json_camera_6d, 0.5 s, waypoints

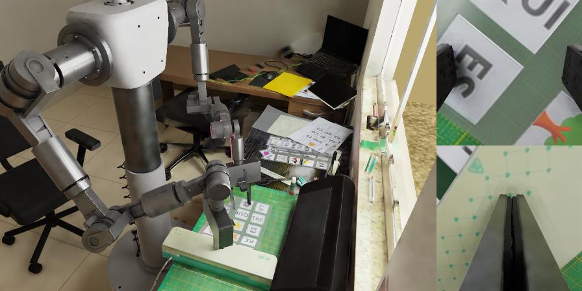R -2 324 1082, 1 82 57, 32 54 -78, 0. L 90 229 1325, 8 94 34, -95 18 -26, 61. Base. Camera 957, 0 -83 -56
{"right": {"position": [-0.002, 0.324, 1.082], "rotation": [0.949, -0.188, 0.254, 0.316, 0.536, -0.783], "gripper": 0.000}, "left": {"position": [0.090, 0.229, 1.325], "rotation": [0.310, 0.302, -0.902, -0.947, 0.181, -0.265], "gripper": 0.061}, "base": [0.000, 0.000, 0.000]}

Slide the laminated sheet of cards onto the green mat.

{"right": {"position": [-0.002, 0.324, 1.082], "rotation": [0.949, -0.188, 0.254, 0.316, 0.536, -0.783], "gripper": 0.000}, "left": {"position": [0.100, 0.212, 1.348], "rotation": [0.312, 0.302, -0.901, -0.946, 0.182, -0.267], "gripper": 0.059}, "base": [0.000, 0.000, 0.000]}
